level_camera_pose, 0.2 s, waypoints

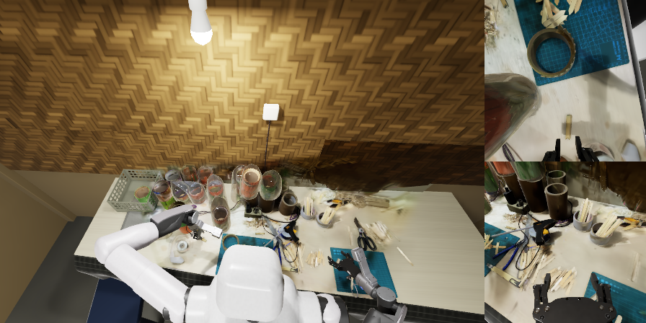R 466 1067 293, -29 59 75, 94 4 33, 70. L -225 1156 431, 8 100 4, -34 6 -94, 26. Camera 1240, 0 77 64, 100 0 0
R616767323471559575594504533070 L444789358508600504466506406026

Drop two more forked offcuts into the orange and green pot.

L444792358504600502463503407026
